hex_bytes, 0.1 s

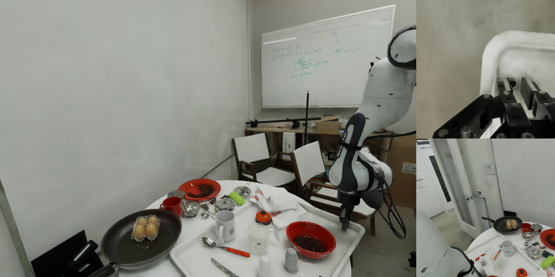R 522 582 707, 0 100 0, -72 0 -69, 19. Camera 606, -2 24 97, 100 6 0

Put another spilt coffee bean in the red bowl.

7FE7F9813800800800C78
